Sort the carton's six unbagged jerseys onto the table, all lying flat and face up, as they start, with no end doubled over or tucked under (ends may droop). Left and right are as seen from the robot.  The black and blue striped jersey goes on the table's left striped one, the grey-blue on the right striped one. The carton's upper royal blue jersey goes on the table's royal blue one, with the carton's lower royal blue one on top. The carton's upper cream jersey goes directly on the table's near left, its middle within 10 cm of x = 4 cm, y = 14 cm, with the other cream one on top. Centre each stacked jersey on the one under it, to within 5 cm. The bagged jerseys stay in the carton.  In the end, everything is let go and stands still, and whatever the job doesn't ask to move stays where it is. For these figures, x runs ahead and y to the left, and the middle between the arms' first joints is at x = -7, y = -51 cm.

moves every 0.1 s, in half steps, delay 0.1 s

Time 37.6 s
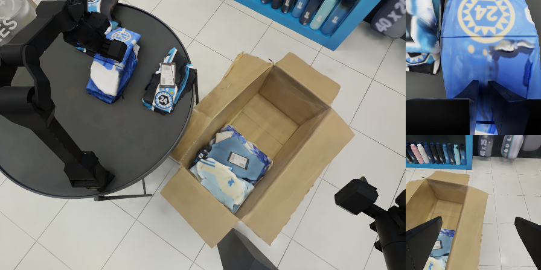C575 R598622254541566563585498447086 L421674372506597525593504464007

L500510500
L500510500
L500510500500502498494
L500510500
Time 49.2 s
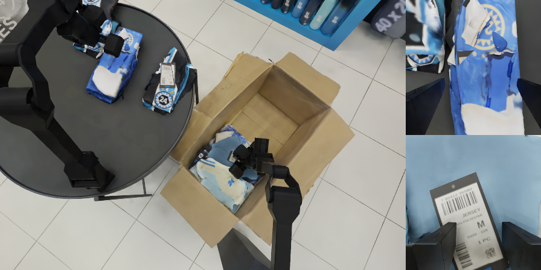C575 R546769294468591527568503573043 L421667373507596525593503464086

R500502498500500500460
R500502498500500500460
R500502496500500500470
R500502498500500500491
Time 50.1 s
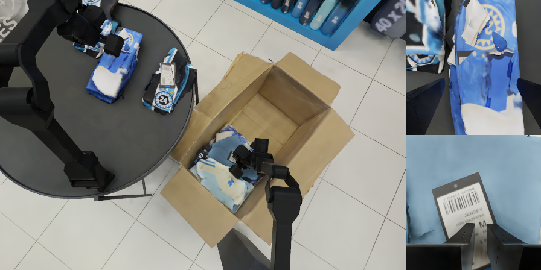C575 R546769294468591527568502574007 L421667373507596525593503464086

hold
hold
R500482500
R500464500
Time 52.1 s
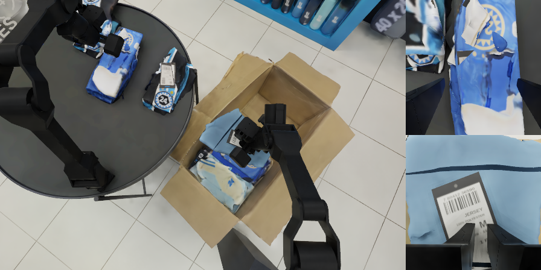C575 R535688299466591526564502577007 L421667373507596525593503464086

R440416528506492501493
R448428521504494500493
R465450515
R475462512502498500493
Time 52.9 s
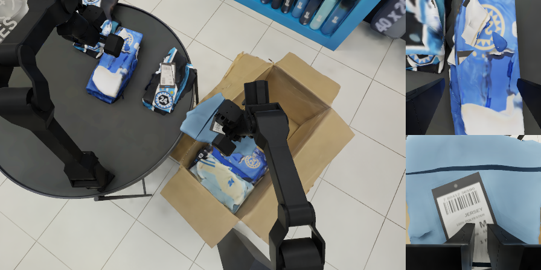C575 R523673304466590525560501580007 L421667373507596525593503464086

R500492504
R498492502
R498494502
hold
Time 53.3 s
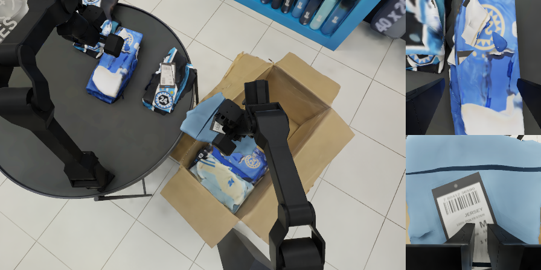C575 R523673305465590526560500580007 L421667373507596525593503464086

hold
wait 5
R474504503502496502493
R402512510504490502493
R314524508506482503493
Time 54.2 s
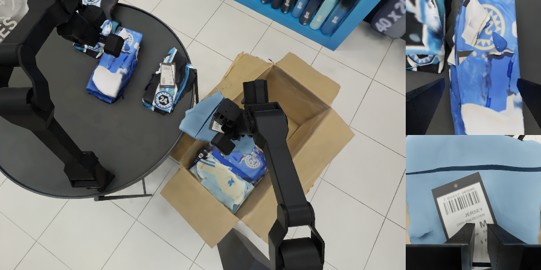C575 R519673306465590527559499581007 L421667373507596525593503464086

R250530488509474507493
R235530462509474509493
R267526444507478509493
R347518455505486508493
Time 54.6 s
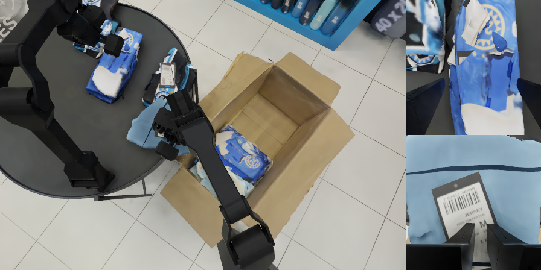C575 R466680299455586525543497590007 L421667373507596525593503464086

R440510480502494504493
R494500501
R504500504
hold
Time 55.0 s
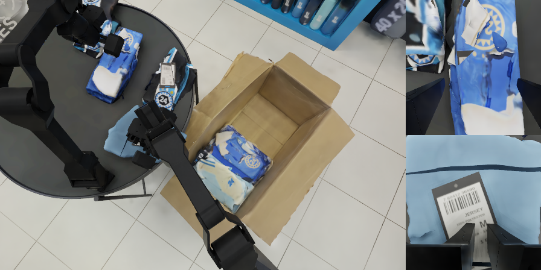C575 R459681298453585525542496591007 L421667373507596525593503464086

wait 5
R498504500
R500508500
R500512500
R500512500498500498493
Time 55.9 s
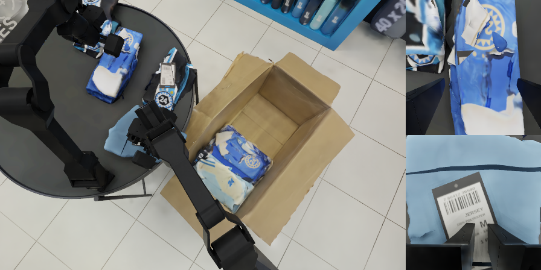C575 R458682297453585525541496591007 L421667373507596525593503464086

R502508500
R500508498
R500510498
R500510500
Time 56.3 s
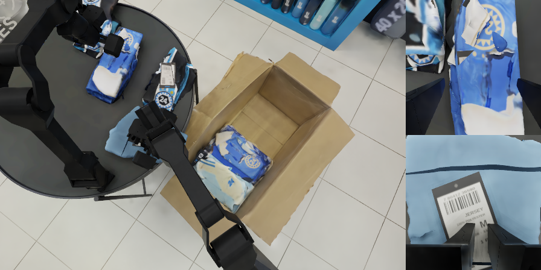C575 R458683297454585524541497591007 L421667373507596525593503464086

R500512500
R500508500
R502510500
R500510500
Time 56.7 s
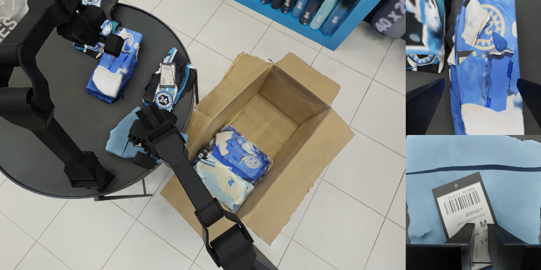C575 R458684297454585524541497591007 L421667373507596525593503464086

R502512500
R500510502
R502510500
R500510498
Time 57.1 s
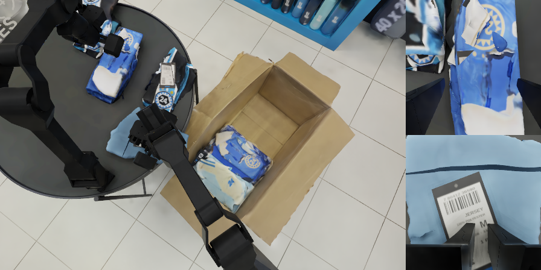C575 R458686297454585524541497591007 L421667373507596525593503464086

R500512498
R502514500
R502512500
R502514500
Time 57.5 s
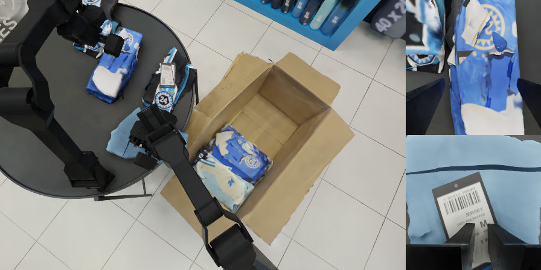C575 R458687297453585525541496591007 L421667373507596525593503464086

R500516498
R500500500
R500500500
hold
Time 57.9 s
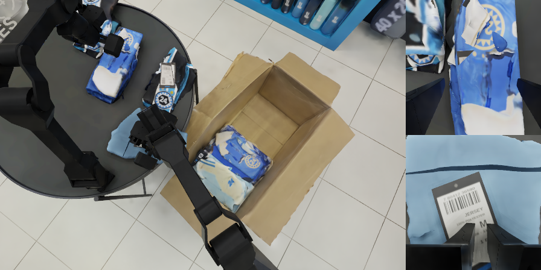C575 R458687298454585524541496591007 L421667373507596525593503464086

R500508500
R500506498
R500504500
R502504500500500500518
R502504500502500500518
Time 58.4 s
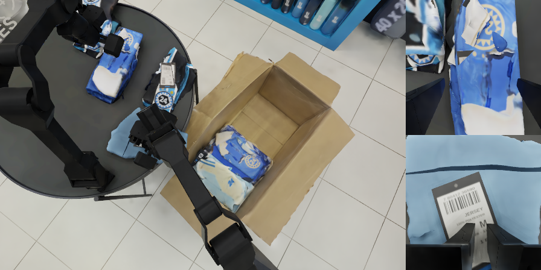C575 R458687298453585525541496591008 L421667373507596525593503464086

R502504498500500500516
hold
hold
hold
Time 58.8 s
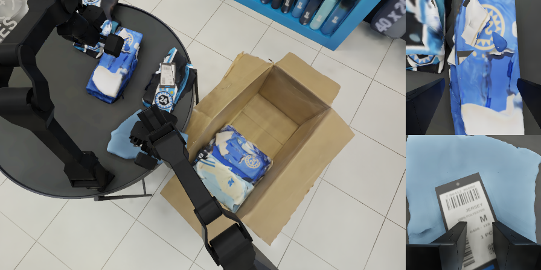C575 R458688298454585525541496591023 L421667373507596525593503464086

hold
hold
R500486500
R502474502
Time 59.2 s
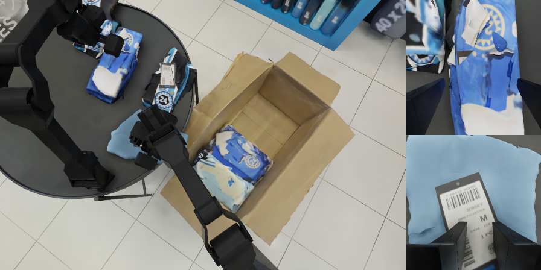C575 R458687298454585524541496591023 L421667373507596525593503464086

R511450507502502502520
R521440510504504502520
R534446517506504501539
R538458518508504501525
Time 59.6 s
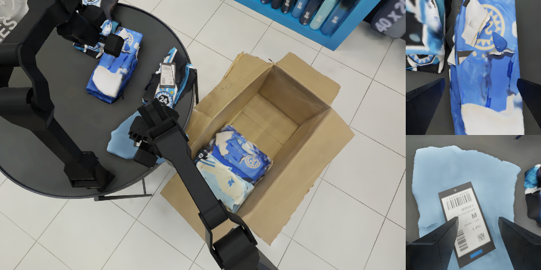C575 R462676300453584527543495590056 L421667373507596525593503464086

R534474517506504501530
R523484512504504502510
R511490505502502502508
R504498502
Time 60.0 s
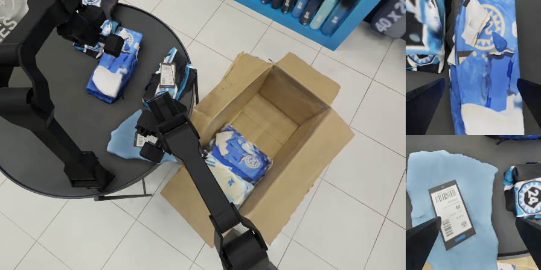C575 R467673302453582531545492589086 L421667373507596525593503464086

hold
hold
hold
R523506510500502498500
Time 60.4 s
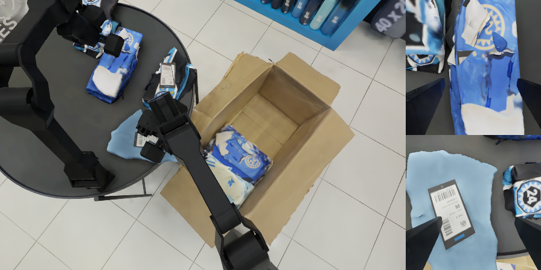C575 R467673302453582531545492589086 L421667373507596525593503464086

R581528530499510492500
R660550549497518486500
R724570552494526482500
R758576533492528481500
